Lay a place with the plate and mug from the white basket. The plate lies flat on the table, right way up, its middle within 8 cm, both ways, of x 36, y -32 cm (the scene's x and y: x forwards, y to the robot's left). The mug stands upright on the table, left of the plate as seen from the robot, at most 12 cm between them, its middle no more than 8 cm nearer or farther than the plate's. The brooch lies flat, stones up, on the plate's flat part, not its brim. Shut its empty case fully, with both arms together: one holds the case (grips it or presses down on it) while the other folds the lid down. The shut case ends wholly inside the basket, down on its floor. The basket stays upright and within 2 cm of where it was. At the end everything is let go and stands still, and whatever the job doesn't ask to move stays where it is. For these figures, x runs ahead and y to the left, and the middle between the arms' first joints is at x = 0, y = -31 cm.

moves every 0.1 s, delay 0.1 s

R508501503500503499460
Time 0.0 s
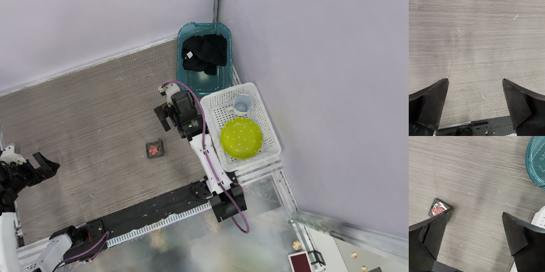C578 R468732321450572549580516558087 L349732269495580560593482532087

R516502506499506498460
R527504510499510497460
R536505513498513496485
R541505515498514495490
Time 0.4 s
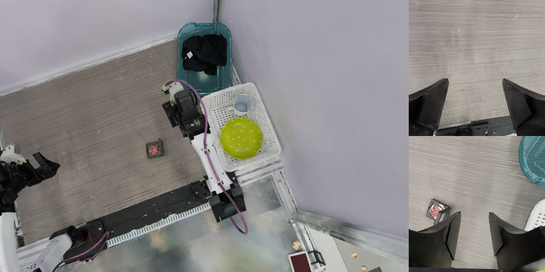C578 R472733323454573551583516553040 L349732269495580560593482532087

R542506515498515494500
R542506515498514493500
R542505516499514493500
R543504517499514493500
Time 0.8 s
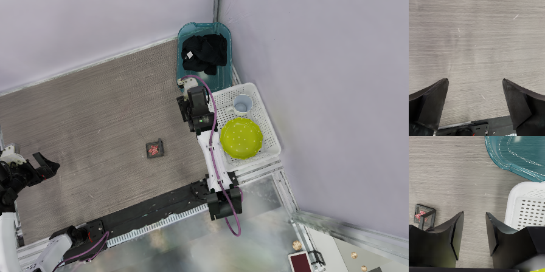C578 R485735327465576555591514539034 L349732269495580560593482532087

R543501518500514493500
R543500519500514493500
R542497520500514493500
R543494522501515493500
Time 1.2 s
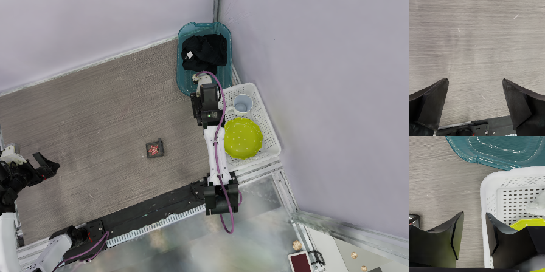C578 R498739331478580556597510523034 L349732269495580560593482532087

R543493522502515492500
R544494521502515492500
R545494522502515492500
R545493524502515492500
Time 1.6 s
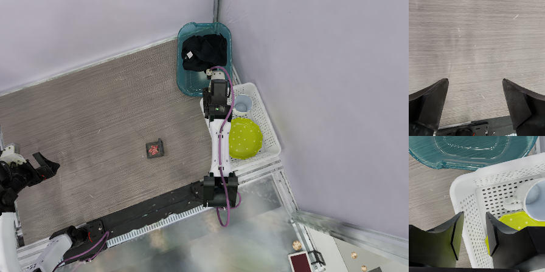C578 R510741335492583556600505508034 L349732269495580560593482532087

R544492524502515493500
R533490520503511494500
R529489519504510494500
R525489517504509495500
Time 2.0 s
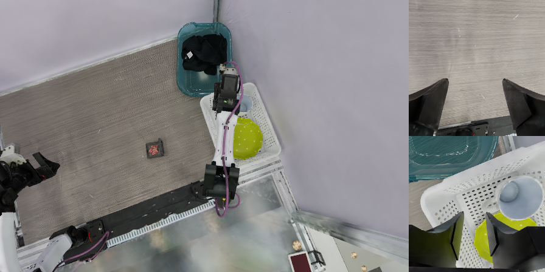C578 R521743339503584554600500495034 L349732269495580560593482532087

R525488518505509495500
R524489518505509495500
R518488516505507496500
R516487516505506496500
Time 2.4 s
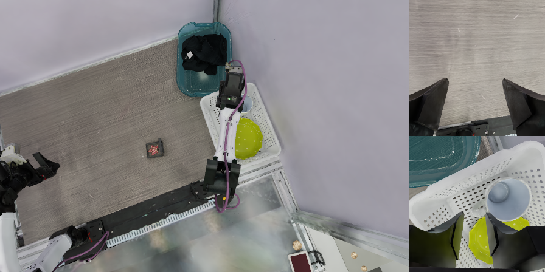C578 R527744340509585552599497489034 L349732269495580560593482532087

R515487516505506497500
R516487516505506497500
R516488515505506497500
R516488515505506497500
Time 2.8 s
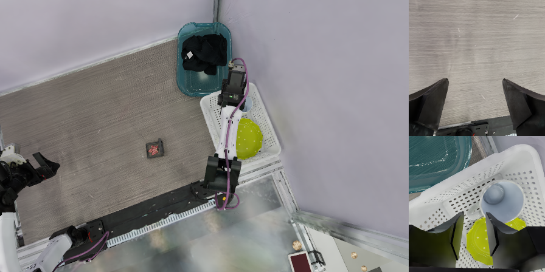C578 R529744342512585551599495486034 L349732269495580560593482532087

R514487514505506497500
R512487514506505497500
R509487513506504497500
R508487512506503497500
